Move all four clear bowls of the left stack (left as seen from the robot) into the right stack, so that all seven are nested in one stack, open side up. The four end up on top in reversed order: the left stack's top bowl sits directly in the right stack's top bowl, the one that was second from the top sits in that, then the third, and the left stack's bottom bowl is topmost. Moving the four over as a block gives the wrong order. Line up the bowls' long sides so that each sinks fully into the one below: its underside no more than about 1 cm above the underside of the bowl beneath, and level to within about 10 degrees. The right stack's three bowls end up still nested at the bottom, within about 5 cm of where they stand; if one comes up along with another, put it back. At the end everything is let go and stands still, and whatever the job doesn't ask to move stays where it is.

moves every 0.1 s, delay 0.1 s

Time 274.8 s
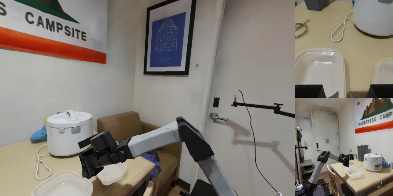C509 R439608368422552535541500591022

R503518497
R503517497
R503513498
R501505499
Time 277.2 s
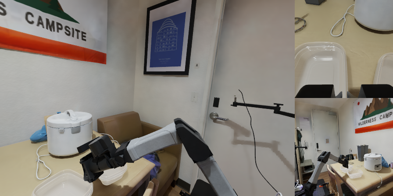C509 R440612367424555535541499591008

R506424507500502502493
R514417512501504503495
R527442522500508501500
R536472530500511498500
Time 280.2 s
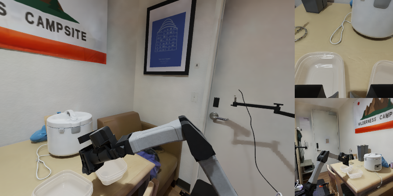C509 R440604368423552537543500590022

R500518495499498498500
R501517495499498498500
R501517495499498498500
R501517495499498497500
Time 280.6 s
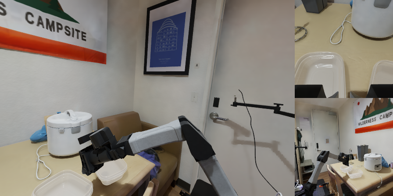C509 R440605368423552537543500590022

R500512497
R500505498
hold
R500496501
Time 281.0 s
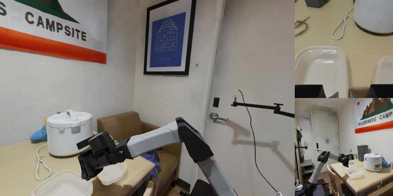C509 R440609367424554535542500591022

R500497501
R500497501
R500497501
R500497501
R500497501
R500497501
R500497501
R500497501
R500501501
R500503501
R500506501
R500509501
R500512501
R501515501
R500513501
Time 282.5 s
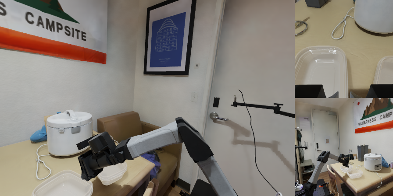C509 R440610367423554535541500591022

R500511501
R499509501
R500510501
R500510501
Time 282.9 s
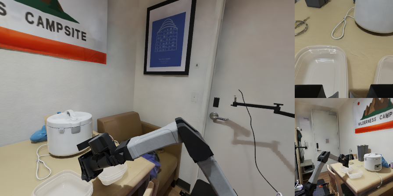C509 R440610367423553535541500591022

R501510501
R501510501
R501509501
R501506501
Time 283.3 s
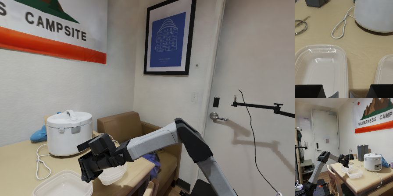C509 R440612367423554535541500591022

hold
R500498501
R499497501
R499498500
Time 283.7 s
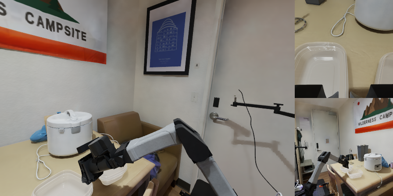C509 R440613367424554535541500591022

R499498500
R499498500
R500498500
R500498500
R500498500
R500498500
R500498500500500501478
R500498500500500501478
R500498500500500501491
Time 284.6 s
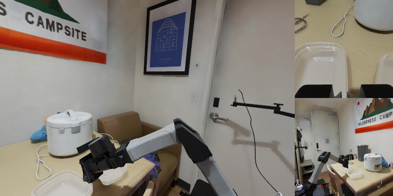C509 R440613367423554535541500591007

R500499500500500500493
R500499500500500500493
R500499500500500500493
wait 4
R500490500
R500482500
R500459500
R500437500
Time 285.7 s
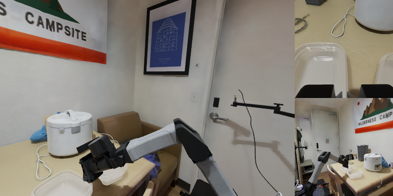C509 R440613367424554535541500591007

R506422507501502502493
R514416513501505503493
R528438522501508501493
R536462533500512500493
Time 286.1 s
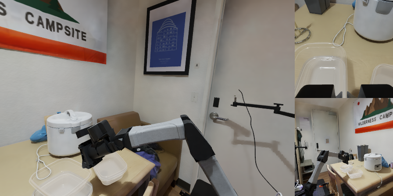C509 R439595367423553535542500591007

R541484540500515498493
R535499533499513497493
R533503530499513497493
R533499529499512499493
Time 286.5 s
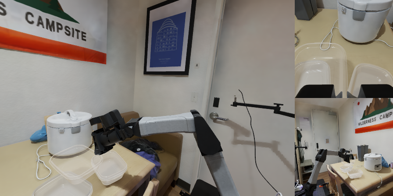C509 R448589378428553544551499586007

R536492532500514501493
R529484529500512503493
R528480532501513504493
R528481532501513505493
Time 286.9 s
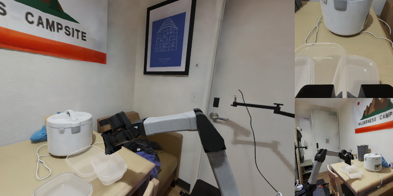C509 R457593386434556550559498580007

R533486534501514504493
R528487529501513504493
R523491527501512504493
R519493522502510505493
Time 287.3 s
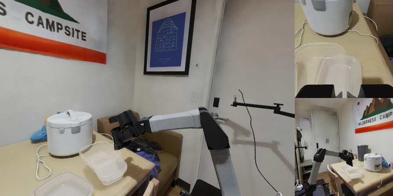C509 R466593395441557557568497573007

R517496519502509505493
R516495519502509505493
R512491519502508505493
R508486514502506506493
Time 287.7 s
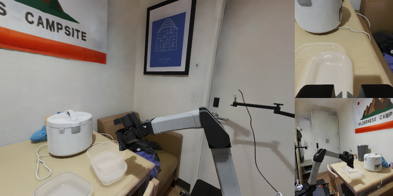C509 R471597400445558560572496569007

R505486510502505506493
R503489507502504506493
R503492505502504505493
R502494505502504505493
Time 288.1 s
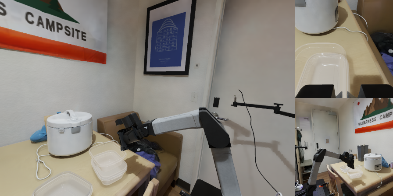C509 R472598402446557562573497568007

R502494505502504505493
R502493505502503505493
R501491505502503505493
R501488505502503505493
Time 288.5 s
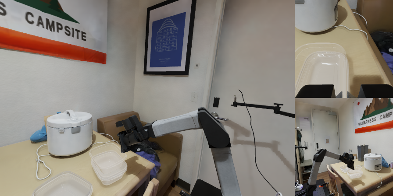C509 R473601402446557562574497567007

R500486506502503505493
R501486505501503505493
R502487505501503504493
R502488504501503504493
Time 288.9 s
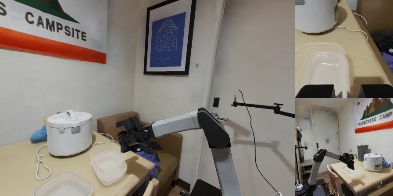C509 R472600402445556562574498567007

R502489504501503503493
R501494502
hold
R500502500
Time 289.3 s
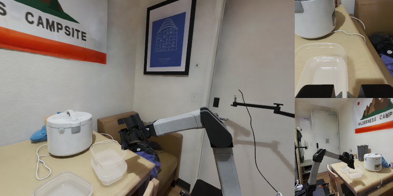C509 R473596403445553565576500565007

R500503500
R500503500
R500503500
R500502500
R500502500
R500502500
R500502500
R500502500
R500508500
R500514500500499499493
R501524501
R501531501500498499493
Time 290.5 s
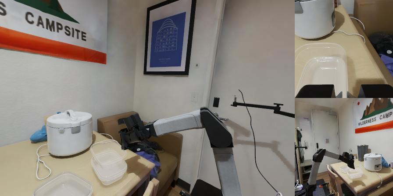C509 R473597403445553565576500565007

R500533502
R497529502
R495525501500497500493
R494521500500496501493
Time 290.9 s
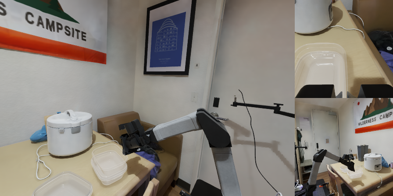C509 R475605404446554565577499564007

R495519499500496501493
R495516499500497500493
R496517498500497499493
R496517498500497499493
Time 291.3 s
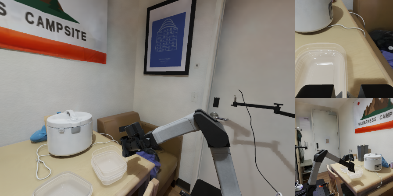C509 R474607404445553565577500564007

R497519497500497499493
R497519497500497499493
R497517497500497498493
R497515497500497498493
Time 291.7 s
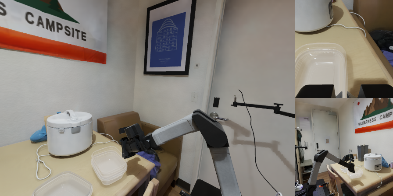C509 R474609405445552565576500564007

R498512497500497498493
R498512497500497499493
R498511497500497499493
R498512497500497499493
R498510497499498498493
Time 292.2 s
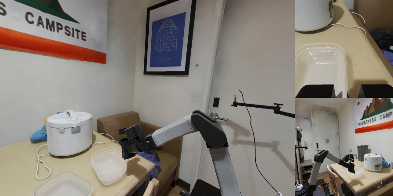C509 R474611405445552565576500565007

R498507497
R499503498
R499501498
hold
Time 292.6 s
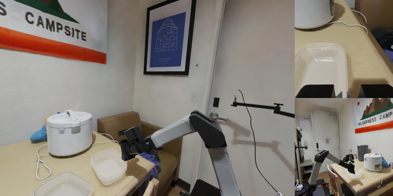C509 R474612404444553564575500566007

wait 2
R500500500500499500515
R500499500500500500515
R500492500500500500515
R500484500
R499463499500500500500
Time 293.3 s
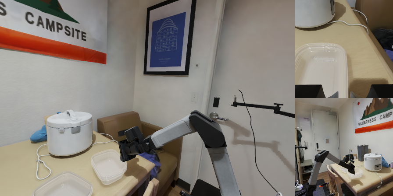C509 R474613404445554563575499566023

R496443498
R486445487501496502500
R479456475501492502500
R477472464500489501500
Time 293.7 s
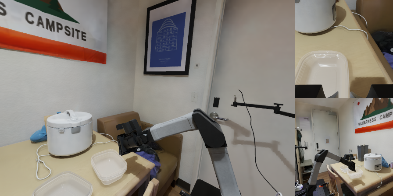C509 R470603404444554563574499567023

R475485460499488499500
R473491462499489499500
R471493466500489499500
R470498466499489499500
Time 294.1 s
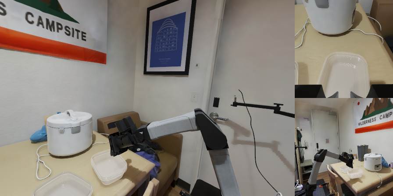C509 R461599392436554555565500576023

R471501465499489498500
R471500465499489498500
R470498465499489499500
R470496465500489499500
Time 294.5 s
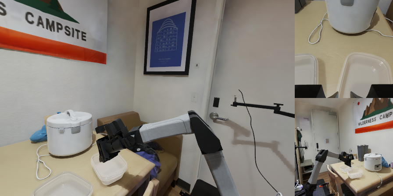C509 R450600380430556545554500584023

R472496466500489499500
R481497476500492499500
R488506482499494499500
R493512489499496499500
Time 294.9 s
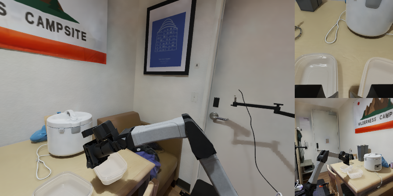C509 R442600370426556538545500589023

R492515491500497499500
R492514492
R491510491500497501500
R491503492500498503500
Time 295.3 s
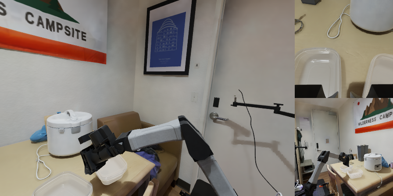C509 R442606369427559536543499590023

R493500494500498503500
R495502497501499503500
R496505497
R497509497
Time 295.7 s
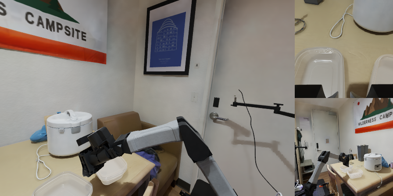C509 R440607368426558535542499591023

R499512497
R499510497
R499506497
R499503497
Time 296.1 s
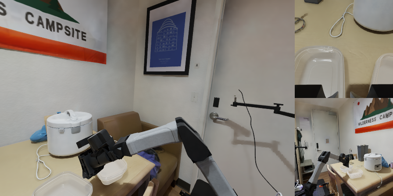C509 R440610368426558535542499591023

R499501497
R499501497
R499501497
R500501497
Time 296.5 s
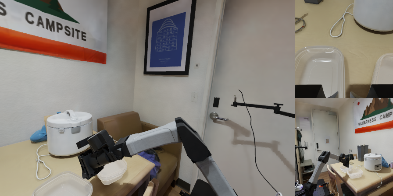C509 R440610368426557534542499591023

hold
hold
R500498501
R499497502
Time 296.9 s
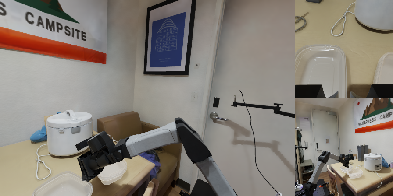C509 R440611367425557534541499591023

R500497502
R500497502
R500501501
R500504500
R500506500
R500509500
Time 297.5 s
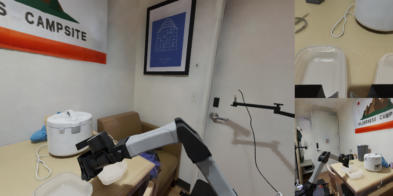C509 R440611367425557534541500591023

R500511499
R499511499
R500511499
R500510499
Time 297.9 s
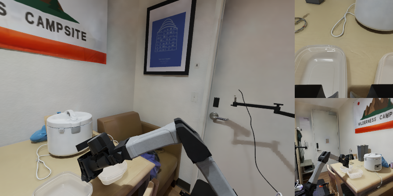C509 R439612367424556534541500591023

R501509499
R501508499
R501508499
R501508499
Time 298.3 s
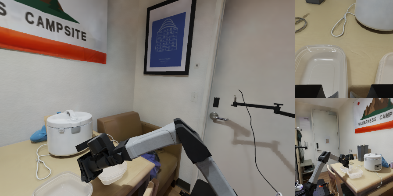C509 R439612367424556534541500591023

R501508499
R501506500
R501503500
hold
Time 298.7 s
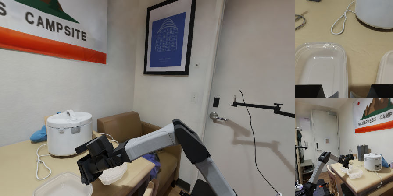C509 R440614366425557534541499591023

hold
hold
R500499500500500501477
R500498500500500501477
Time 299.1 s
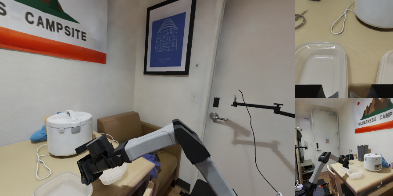C509 R440615366425557535541499591016

R500498500500500501491
R500498500499500500493
R501499500499500500493
R501498500499500500493
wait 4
R501491500
R501484500
R501464499
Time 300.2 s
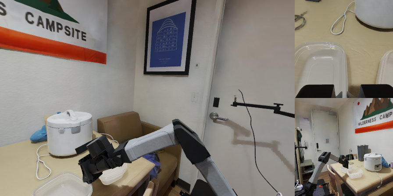C509 R439615366425556535542499591007

R500444499
R499424500
R499411501501499503493
R501429500501499504493
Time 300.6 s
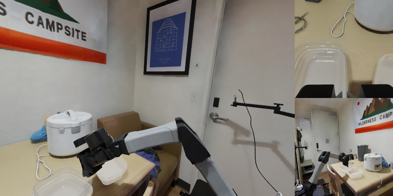C509 R439605366427559534542499591007

R515448510501503502493
R528469520500506499493
R530480526500508498493
R534485535501511499493
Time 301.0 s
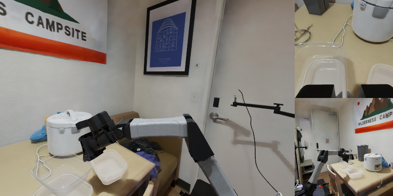C509 R441590368426557536543500590007

R535486539501513501493
R535486539502514502493
R532483539502514504493
R530480540503514505493
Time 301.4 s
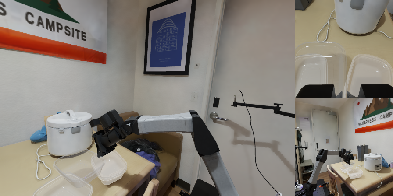C509 R452592378434561543553499585007

R528478540503514506493
R528478541504514507493
R528478541504514507493
R527479539504513506493
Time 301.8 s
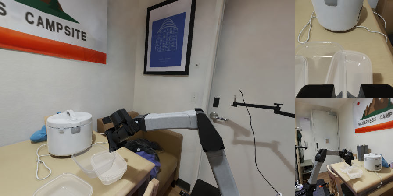C509 R462592390441562551564498577007

R517478529504510506493
R513484524504508506493
R510490519504506506493
R511494518504506506493
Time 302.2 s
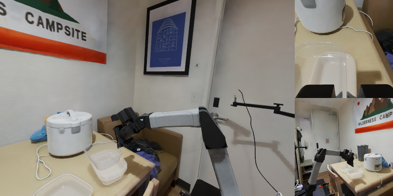C509 R469592398445562557571498570007

R509493519504506506493
R507488519504506507493
R502482516505504507493
R500482512505503507493
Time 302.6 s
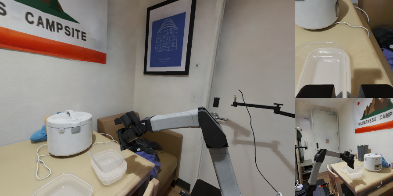C509 R473598401448562559574498567007

R499484509505503507493
R499487508505502506493
R499489508504502506493
R498488508504502506493
